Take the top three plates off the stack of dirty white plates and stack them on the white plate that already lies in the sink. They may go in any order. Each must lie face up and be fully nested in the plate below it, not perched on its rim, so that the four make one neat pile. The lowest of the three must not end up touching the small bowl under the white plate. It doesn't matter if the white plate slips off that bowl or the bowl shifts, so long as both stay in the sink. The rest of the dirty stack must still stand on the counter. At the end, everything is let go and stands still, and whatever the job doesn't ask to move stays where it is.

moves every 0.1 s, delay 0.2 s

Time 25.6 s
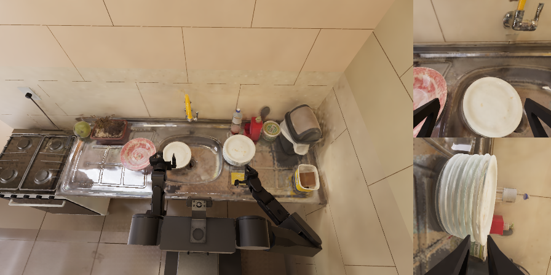C560 R559799373479525595493403524019e619770270 L439784387503537593600501496099e423810279

R496494504
R496494504
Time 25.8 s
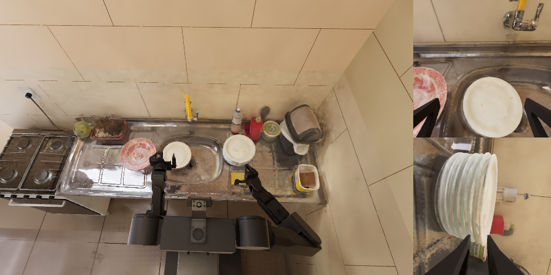C560 R559799373479525595493403524019e619771271 L439784387503537593600501496099e423810279

R496494504
R497496503
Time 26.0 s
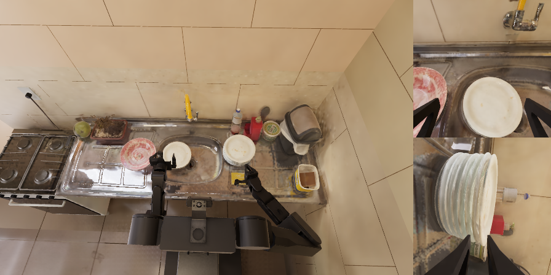C560 R559799373479525595493403524019e619771271 L439784387503537593600501496099e423810279

R499497501
R499498500
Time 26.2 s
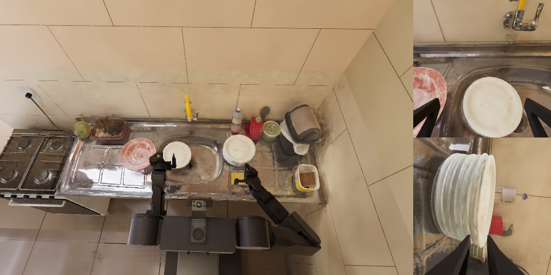C560 R558798374479524595494403523019e619771271 L439784387503537593600501496099e423810279

hold
hold
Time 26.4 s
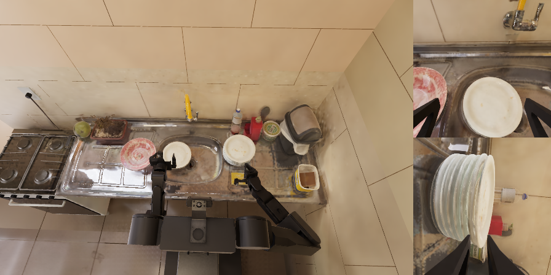C560 R558798374479524595494403523019e619771271 L439784387503537593600501496099e423810279

hold
R499501505
R497502511
R497503513
R499505512
